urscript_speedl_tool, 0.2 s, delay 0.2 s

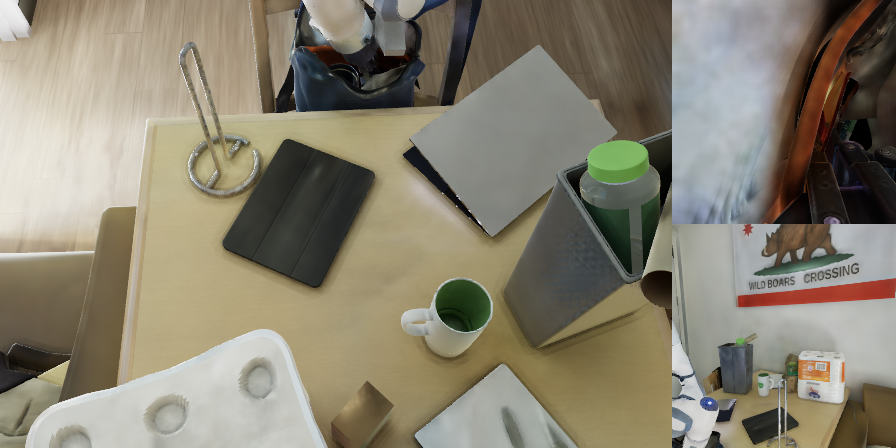R 91 1032 891, 37 92 15, 1 16 -99, 9. Camera 974, 0 89 46, 100 0 0

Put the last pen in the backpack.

speedl(in_tool([0.002, 0.000, 0.000, 0.00, 0.00, 0.00]), a=5)
rq_move(255)
